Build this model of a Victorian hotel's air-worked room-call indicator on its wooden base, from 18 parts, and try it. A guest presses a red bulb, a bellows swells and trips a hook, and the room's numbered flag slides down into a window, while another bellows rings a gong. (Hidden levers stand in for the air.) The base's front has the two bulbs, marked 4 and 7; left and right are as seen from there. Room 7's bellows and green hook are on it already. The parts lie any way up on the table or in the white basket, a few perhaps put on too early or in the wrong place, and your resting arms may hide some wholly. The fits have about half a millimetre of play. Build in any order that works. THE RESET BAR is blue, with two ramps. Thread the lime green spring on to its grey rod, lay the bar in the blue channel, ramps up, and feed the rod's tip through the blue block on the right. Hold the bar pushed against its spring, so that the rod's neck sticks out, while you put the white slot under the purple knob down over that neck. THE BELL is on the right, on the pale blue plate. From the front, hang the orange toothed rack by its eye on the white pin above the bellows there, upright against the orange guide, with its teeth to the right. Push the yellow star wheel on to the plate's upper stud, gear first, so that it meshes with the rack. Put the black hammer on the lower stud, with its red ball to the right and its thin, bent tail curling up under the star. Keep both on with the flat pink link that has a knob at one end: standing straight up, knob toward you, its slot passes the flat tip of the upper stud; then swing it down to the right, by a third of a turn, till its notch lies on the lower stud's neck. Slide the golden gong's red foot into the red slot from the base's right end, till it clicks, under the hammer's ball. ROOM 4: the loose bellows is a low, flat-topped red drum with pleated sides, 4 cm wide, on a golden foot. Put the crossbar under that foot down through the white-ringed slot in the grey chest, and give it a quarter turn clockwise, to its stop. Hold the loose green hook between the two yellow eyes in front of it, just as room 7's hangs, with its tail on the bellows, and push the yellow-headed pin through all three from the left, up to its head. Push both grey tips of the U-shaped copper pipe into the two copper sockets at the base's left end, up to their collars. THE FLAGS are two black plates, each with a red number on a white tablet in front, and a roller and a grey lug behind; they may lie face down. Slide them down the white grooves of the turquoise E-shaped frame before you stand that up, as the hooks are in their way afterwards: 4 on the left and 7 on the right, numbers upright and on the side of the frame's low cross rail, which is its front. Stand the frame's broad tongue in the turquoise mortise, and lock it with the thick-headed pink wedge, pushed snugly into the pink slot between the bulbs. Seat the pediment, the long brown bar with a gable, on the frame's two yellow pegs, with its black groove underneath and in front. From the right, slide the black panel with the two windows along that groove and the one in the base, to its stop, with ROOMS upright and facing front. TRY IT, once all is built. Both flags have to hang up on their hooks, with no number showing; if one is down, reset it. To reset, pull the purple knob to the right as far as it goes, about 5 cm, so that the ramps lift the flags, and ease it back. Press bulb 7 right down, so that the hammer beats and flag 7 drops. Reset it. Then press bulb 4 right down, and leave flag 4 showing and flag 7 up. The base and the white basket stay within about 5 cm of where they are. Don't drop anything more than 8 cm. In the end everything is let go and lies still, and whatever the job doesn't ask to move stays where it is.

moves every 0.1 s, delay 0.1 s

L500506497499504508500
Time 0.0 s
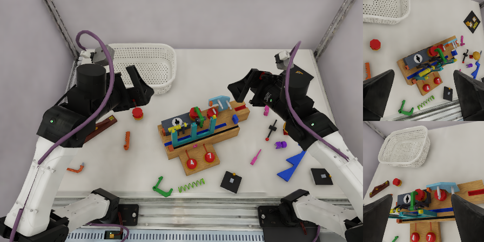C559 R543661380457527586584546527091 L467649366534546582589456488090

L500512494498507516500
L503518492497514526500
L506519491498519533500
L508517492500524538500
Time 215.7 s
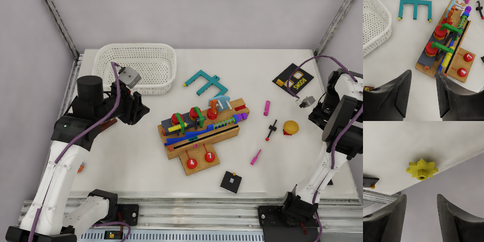C559 R640726371518597482573499568048 L470667367564542564573493432037

R504526497
R503524494499500500500
R504521494
R505514496
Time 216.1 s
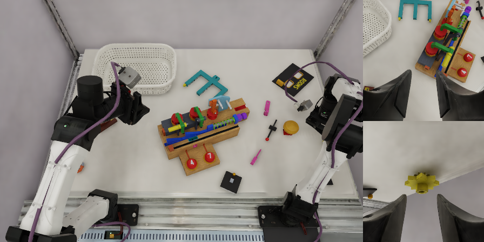C559 R640732370518597481573500568048 L470667367564542564573493432037

R504509496
R504505497
R503503497
R503503496
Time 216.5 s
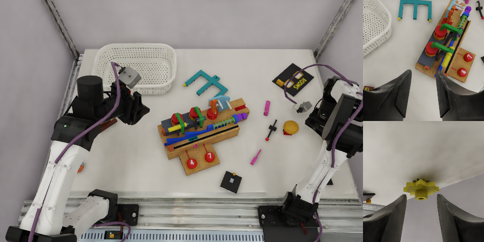C559 R641734370518597482574499568048 L470667367564542564573493432037

R503503495
R502503496
R502501497499500500460
R501500500499500500460
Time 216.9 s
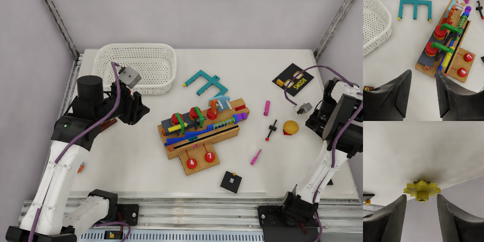C559 R641735369518596481573500568036 L470667367564542564573493432037

R501499501500500500471
R500499501500500500489
R500499501500500500489
R500499501500500500489
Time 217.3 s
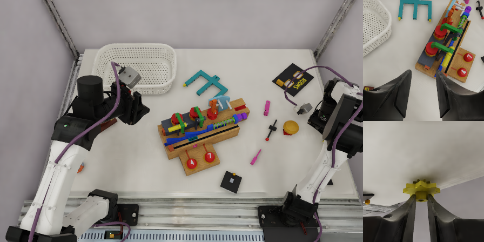C559 R641735369518596481573500568019 L470667367564542564573493432037

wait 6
R498490500
R496480500499500500490
R489466508505500496490
R483454517511500491490
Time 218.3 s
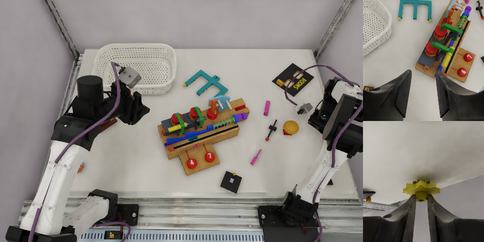C559 R641733369518596479573501568019 L470667367564542564573493432037

R462447524522499486490
R444440531533497482490
R426447527541496483490
R419458523545497486490
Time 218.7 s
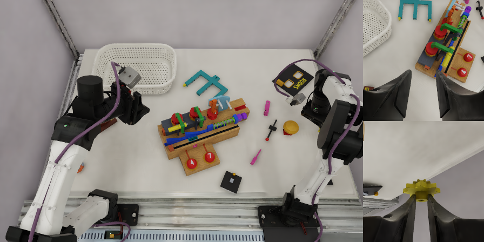C559 R626718375531595501566477571019 L470667367564542564573493432037

R419471520548498492490
R419476519550499498490
R418476516552499506490
R416473514555499512490
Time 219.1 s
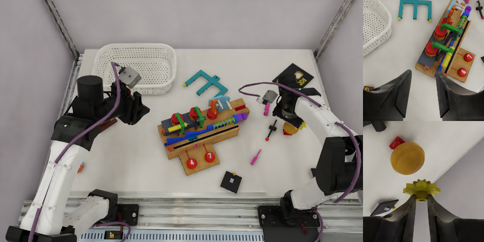C559 R599713377535585539556448564019 L470667367564542564573493432037

R415470509555499521490
R414469504554499528490
R414466498550498536490
R414464493547497543490
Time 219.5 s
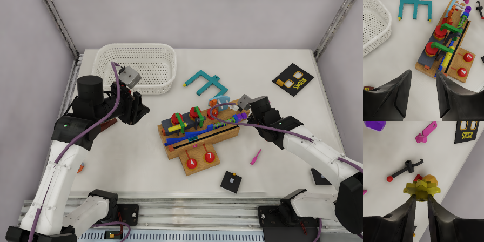C559 R572708375515564575559433545019 L470667367564542564573493432037

R416464489541495549490
R417463486536492553490
R428469497527492547490
R437473507521491541490
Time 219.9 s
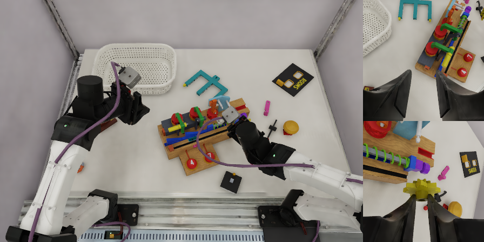C559 R547704368484540590576446537019 L470667367564542564573493432037

R460480522514497529490
R476490529509500520490
R486491522507500515490
R490486514506500513490
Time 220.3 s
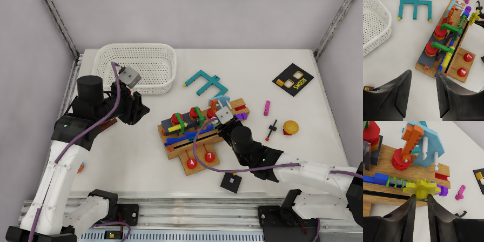C559 R541706375481532593582454533019 L470667367564542564573493432037

R487479506507498513490
R488479504507498512490
R489480503506498512490
R489481503506498511490
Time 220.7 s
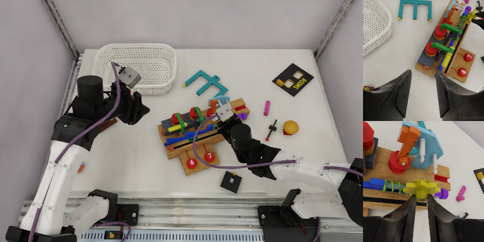C559 R540705376480530593583456533019 L470667367564542564573493432037

R490483502505498510490
R493485502505498508490
R495488501504499506490
R498492500503499504490
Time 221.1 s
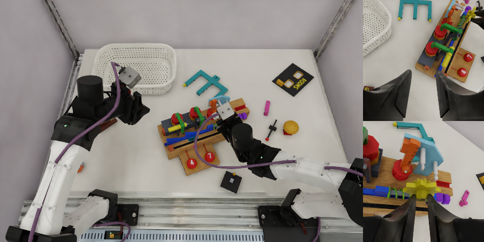C559 R537701377476525594586461533019 L470667367564542564573493432037

R500497499
R501502499
R502505499
R502507499
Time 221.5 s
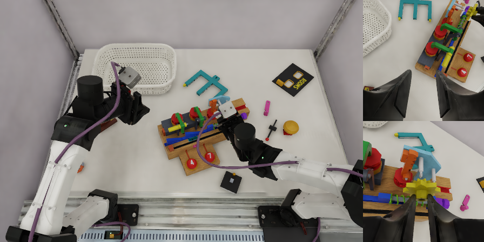C559 R537699377475522594587463532019 L470667367564542564573493432037

R502507499
R502506499
R501505499
R501504499
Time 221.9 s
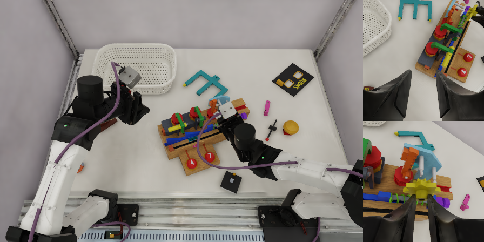C559 R537700377475523594587462532019 L470667367564542564573493432037

R501503499
R501503500
R501502500
hold
R500502500
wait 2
R499502503
R497501507
R496501509499501500490
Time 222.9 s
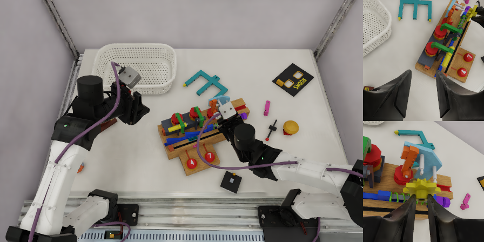C559 R537701377475524594586462533019 L470667367564542564573493432037

R497498510
R497492510
R496487509502501503490
R496485508502500503490
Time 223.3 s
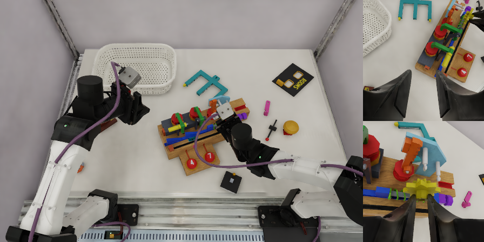C559 R538704377476527593585460533019 L470667367564542564573493432037

R495485507503500504490
R495484507503500504490
R495484507503501504490
R496485507503501503490
